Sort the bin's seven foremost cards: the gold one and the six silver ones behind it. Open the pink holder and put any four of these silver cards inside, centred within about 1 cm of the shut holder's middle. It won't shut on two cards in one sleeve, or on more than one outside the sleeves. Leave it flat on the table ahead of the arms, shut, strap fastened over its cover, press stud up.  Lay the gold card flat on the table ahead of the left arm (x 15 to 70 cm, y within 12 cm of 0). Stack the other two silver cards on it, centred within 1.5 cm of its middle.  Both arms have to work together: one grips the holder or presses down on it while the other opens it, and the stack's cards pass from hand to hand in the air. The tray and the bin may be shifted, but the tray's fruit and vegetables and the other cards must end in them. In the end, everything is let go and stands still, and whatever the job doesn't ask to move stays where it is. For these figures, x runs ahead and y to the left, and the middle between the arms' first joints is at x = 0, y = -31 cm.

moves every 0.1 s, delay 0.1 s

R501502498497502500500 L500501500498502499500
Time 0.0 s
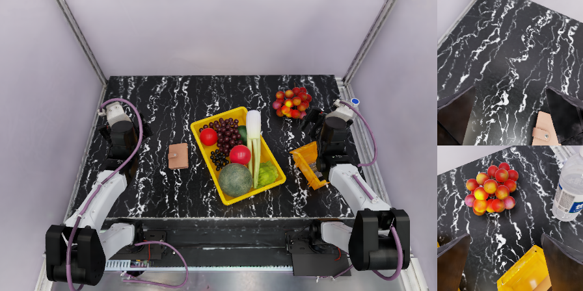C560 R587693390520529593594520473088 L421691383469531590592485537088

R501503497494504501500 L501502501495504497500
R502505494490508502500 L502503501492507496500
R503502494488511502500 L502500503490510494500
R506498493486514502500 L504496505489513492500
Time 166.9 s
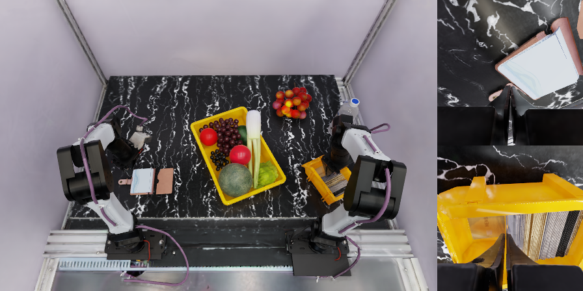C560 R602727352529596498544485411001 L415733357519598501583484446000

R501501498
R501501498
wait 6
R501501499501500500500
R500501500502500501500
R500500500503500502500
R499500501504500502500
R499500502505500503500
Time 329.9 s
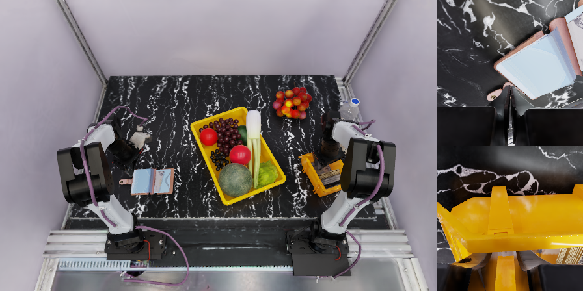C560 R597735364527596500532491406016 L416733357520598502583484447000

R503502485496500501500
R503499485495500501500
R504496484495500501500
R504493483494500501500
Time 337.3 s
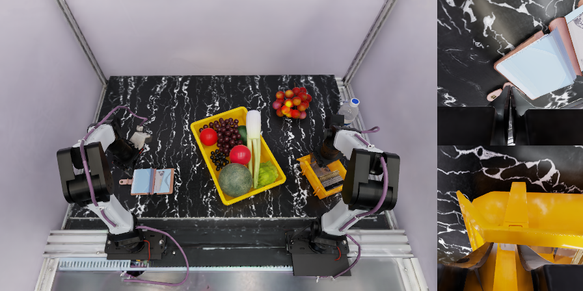C560 R593734366519597516537508407019 L416733357520598502583484447000

R497497513507498502500
R498497511507499502500
R498498508505499502500
R499498505503499501500
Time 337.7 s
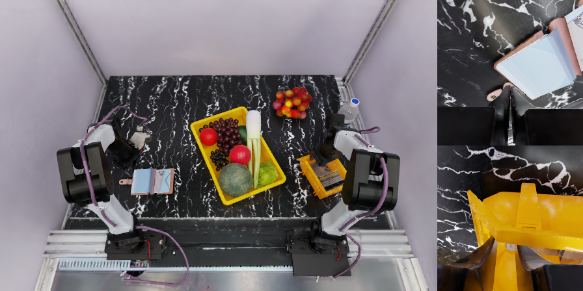C560 R593734369517596521538513408019 L416733357520598502583484447000

R500499503
R500500502
R500500502
R500500502
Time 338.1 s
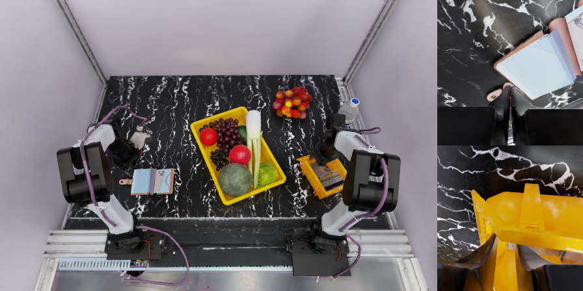C560 R592733369516596522538514409019 L416733357520598502583484447000

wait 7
R501499499498501499500
R502499496494501498500
R503498491489501496500
R504497487485502494500
R506498481480502492506
R506500474475503490506
R506502473474502490506
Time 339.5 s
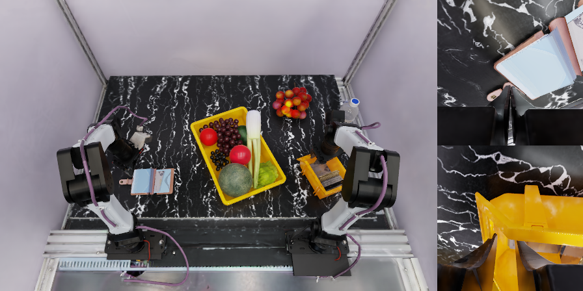C560 R593732369519597516538508408022 L416733357520598502583484447000

R506502474474502489500
R506502474475502490500
R506501476476502490500
R506499477478501490500
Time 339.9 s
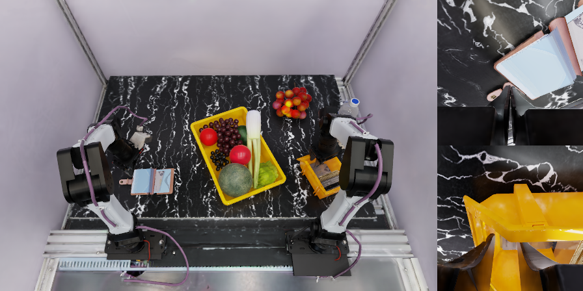C560 R594733368525597500537491408026 L416733357520598502583484447000

R506499479479501491500
R505498480481500491500
R505498482483500492500
R505497483486500493500
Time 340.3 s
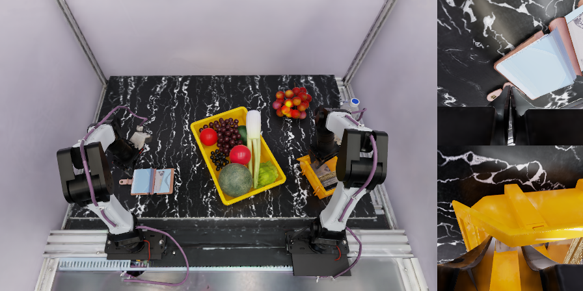C560 R594734366529595488536478409026 L416733357520598502583484447000

R504497485489500494500
R504496486490500495500
R504496487491500495500
R504496487491500495500
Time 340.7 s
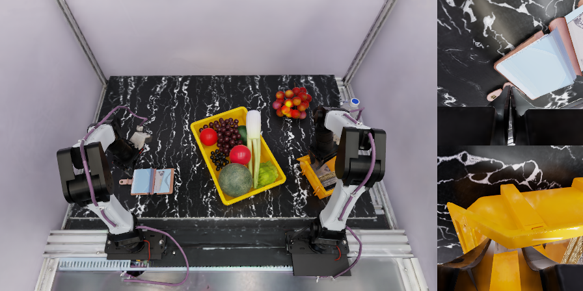C560 R595734365530594485535474410026 L416733357520598502583484447000

R503496487491500495500
R502497487493500497500
R502497489494500498500
R501498492496500500500
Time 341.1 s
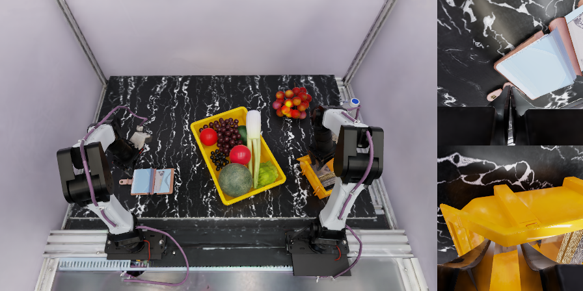C560 R595734363534592480534468412026 L416733357520598502583484447000

R500499496
R500500499
hold
hold
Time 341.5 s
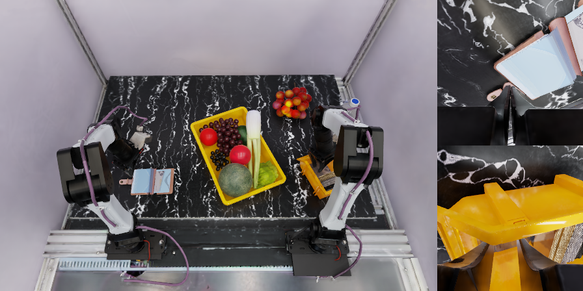C560 R595733362535591477534465413026 L416733357520598502583484447000

hold
R500500501501500500510
R500499501501500500510
R500499501501500500513
R500499500501500500507
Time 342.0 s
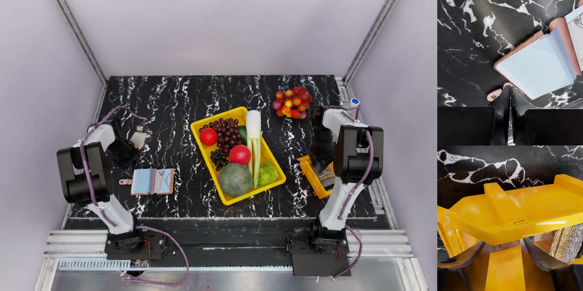C560 R595733362535591477534465413036 L416733357520598502583484447000

R500499500501500500505
hold
R500500500
R500502500
R500503499
R500505499
R500505498
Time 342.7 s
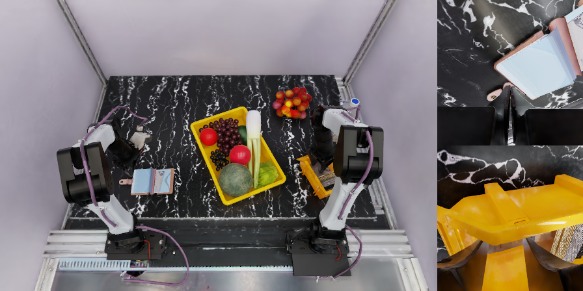C560 R595733362535591477534465413041 L416733357520598502583484447000

R500505497
R500504496
R500504496
R500504496
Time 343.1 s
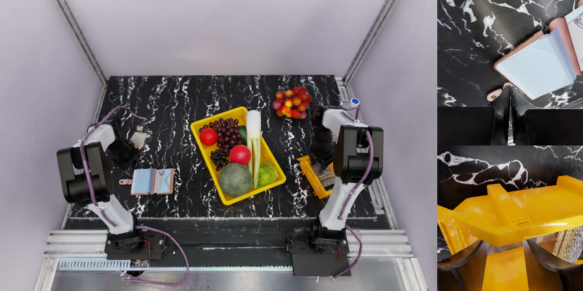C560 R595733362535591478534466412041 L416733357520598502583484447000

R500504496
R500503497
hold
hold
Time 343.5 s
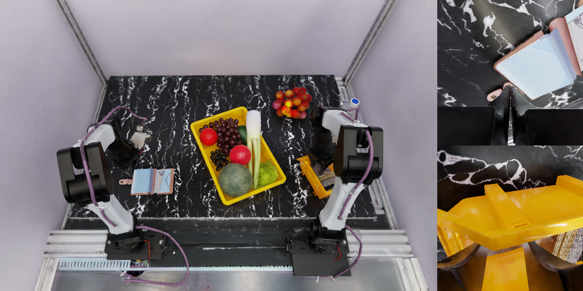C560 R595734361535591478534465413041 L416733357520598502583484447000

hold
R500501499
R500501498
R501501498
R501501497
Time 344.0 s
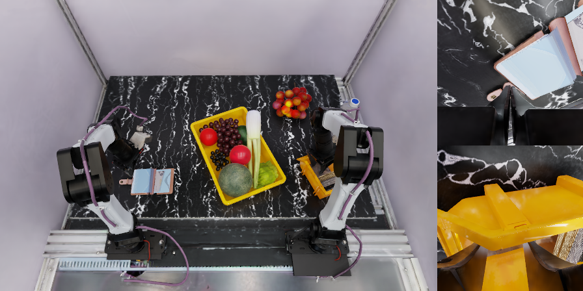C560 R595734361535591478534466412041 L416733357520598502583484447000

R501501497
R501501497
R501501497
R501501497
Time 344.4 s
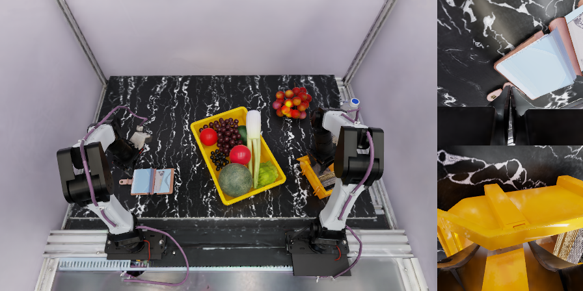C560 R595734361535591479534467412041 L416733357520598502583484447000

R501500497
R501500497
R501500498
R501500498
R501500498
R500500498
R500500498
R500500498
R500500498
R500500498499500501490
R500501497499500500490
R501500496499500500486
R500500496500499500493
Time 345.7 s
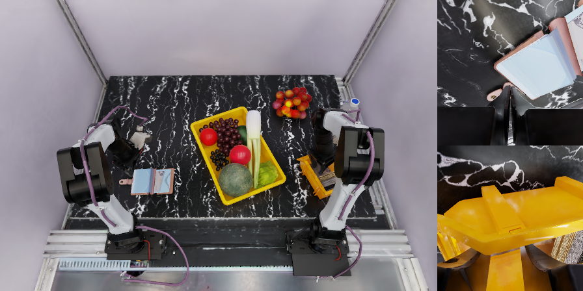C560 R596734361535591478534466412031 L416733357520598502583484447000

R501499494500499500488
R502498491499499500492
R503497489499499500488
R503496488499499500493
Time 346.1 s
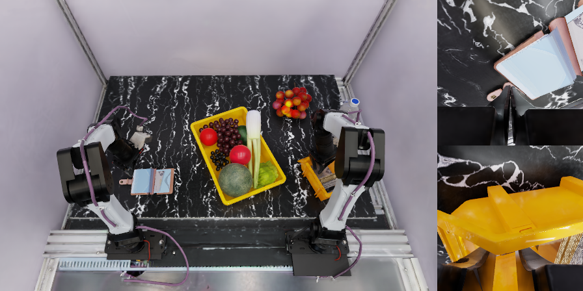C560 R596735360534591479534467412018 L416733357520598502583484447000

R503494489499499500495
R503492490
R503490491
R504488491
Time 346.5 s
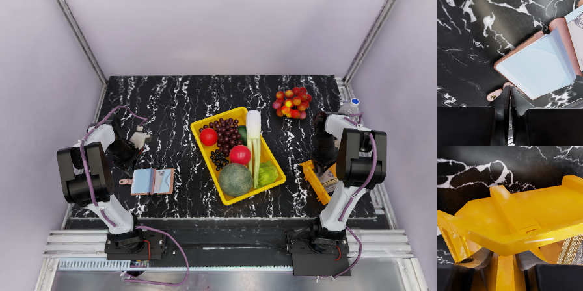C560 R597735357534591477534466413014 L416733357520598502583484447000

R504486491
R504484492
R503483492
R503483491
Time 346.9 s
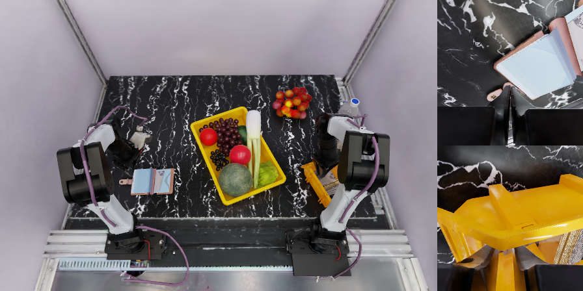C560 R598734355534591478534466412014 L416733357520598502583484447000

R503484489
R504484488
R504484488
R504484488
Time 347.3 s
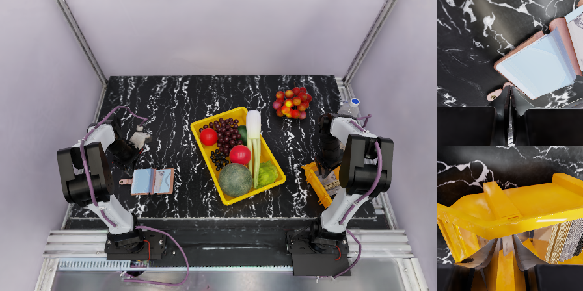C560 R599731353534592478534466412014 L416733357520598502583484447000

R503486491
R504487494
R504488495503499498500
R505489496503499498500
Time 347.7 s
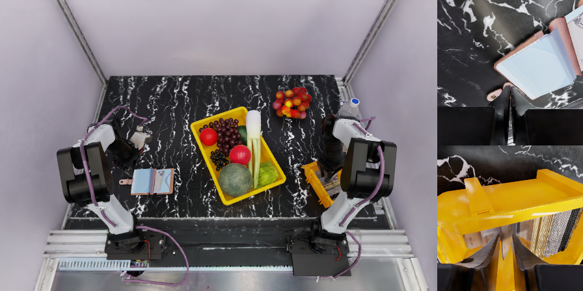C560 R600729349533591475535464413014 L416733357520598502583484447000

R505491497503499498500
R504492498503499498500
R504493499503499498500
R504493500503499498500
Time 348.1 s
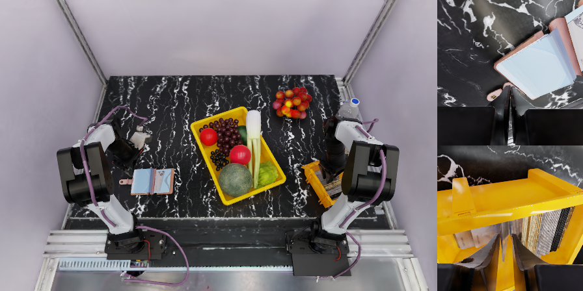C560 R600729346533591475534464413014 L416733357520598502583484447000

R504492501504499498500
R504493501504499498500
R504493502503499498500
R503493502503499498500
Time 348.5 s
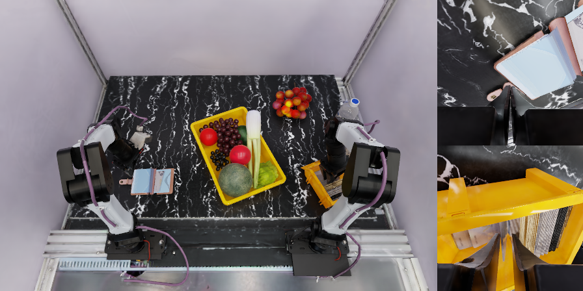C560 R601728345533591476534465413013 L416733357520598502583484447000

R503493503503499498500
R503493503503499498500
R503494503502499498500
R502496502
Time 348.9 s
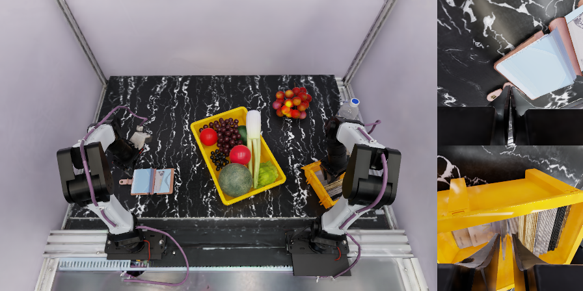C560 R601727346533591477534466413013 L416733357520598502583484447000

R501498502
R501498502
R501499502
R501499502
R501499502
R501499502
R501499502
R500499502
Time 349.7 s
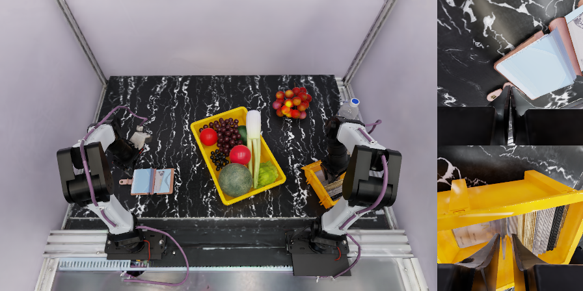C560 R601727346534591478534466413013 L416733357520598502583484447000

R500499502
hold
hold
hold
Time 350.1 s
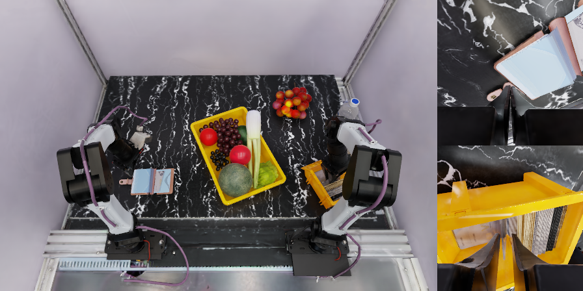C560 R602727346535591478534465413013 L416733357520598502583484447000

R498501501
hold
R498501501
R498501502
R498502502501500501494
R498502503500500501494
R498503503500500501489
R497503504501500501494
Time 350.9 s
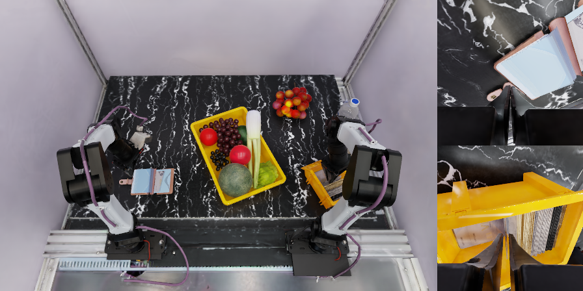C560 R602726346535591478534465413004 L416733357520598502583484447000

R497503503
R497503503
R498503503
R498503503
R498503502
R498503502
R498503502
R498502501
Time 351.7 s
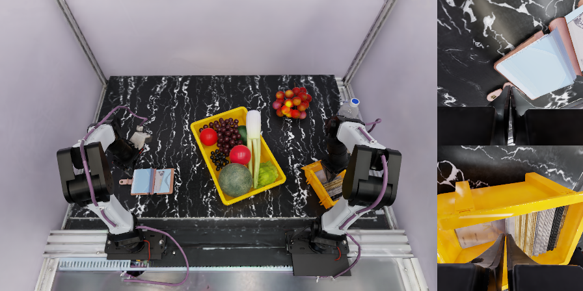C560 R602726347535591478534466413002 L416733357520598502583484447000

R498502501
R499502501
R499502501
R499502501
R499502501
R499502500
R499502500
R499502500
R499501500
R499501500
R498499501
R498497503501499502499
R497495505502498502499
R497493507503497502499
R497491509507498503499
R496489512510497504499
R495487514513498505499
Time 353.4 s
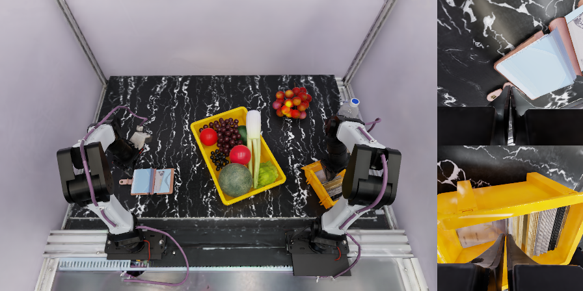C560 R601727347535591478535466413002 L416733357520598502583484447000

R495486515516498506499
R497486513516498504499
R500486507513498503499
R502488503511499502499
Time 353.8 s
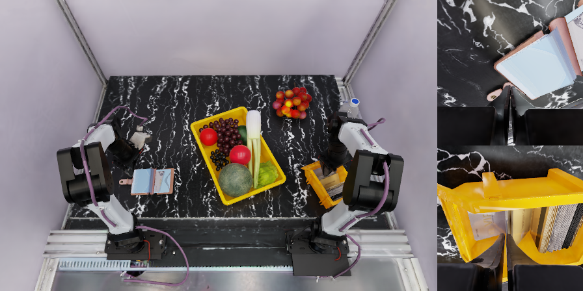C560 R598725352528596491538480410002 L416733357520598502583484447000

R503490502509499501499
R504491499506499500499
R505492497504499498499
R506492495502499498499
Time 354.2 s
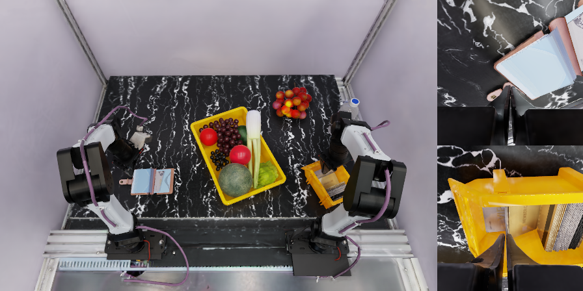C560 R597724354524597498539488409002 L416733357520598502583484447000

R506492494501499497499
R506492493501499497499
R506493494501499497499
R505495494
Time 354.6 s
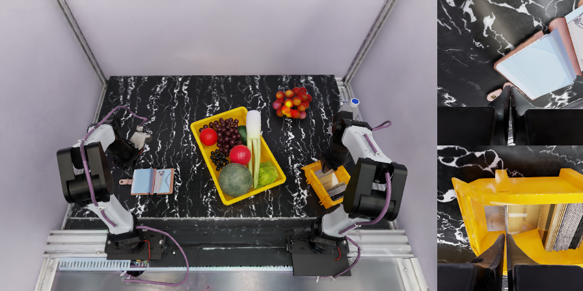C560 R598723354524597501539491409002 L416733357520598502583484447000

R504499495
R503501496498500498499
R503501497
R503501497
R503501497
R503501497
R503501498
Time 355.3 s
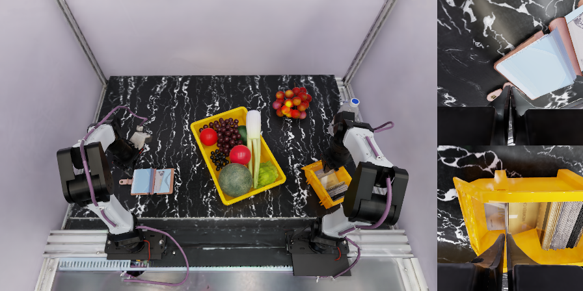C560 R598722353525597502540492409002 L416733357520598502583484447000

R502501498
R502500499
hold
hold
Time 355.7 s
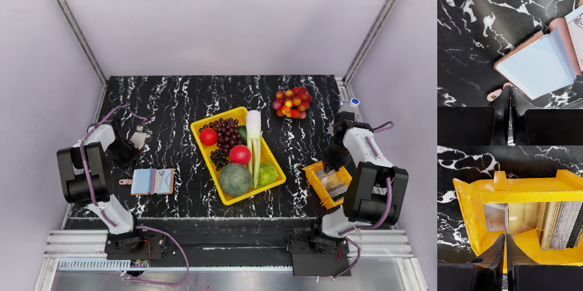C560 R599722353526596501540491409002 L416733357520598502583484447000

hold
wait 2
R499503500498500500499
R500506500496499500499
R500508500492499498499
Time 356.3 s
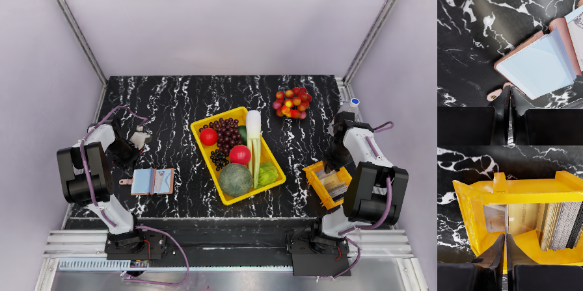C560 R599722353527596501540490409002 L416733357520598502583484447000

R499507502488499496499
R498504505485499494499
R497501507484500492499
R497501506482501491499
